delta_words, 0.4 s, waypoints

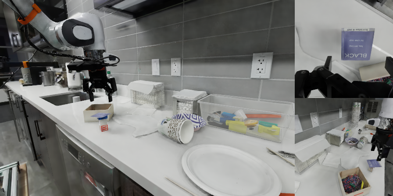R -210 162 635, 1 100 1, -97 1 26, 88. Camera 294, -1 23 97, 100 4 0

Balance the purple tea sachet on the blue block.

R left 5 up 31 near 8 tipaway 0
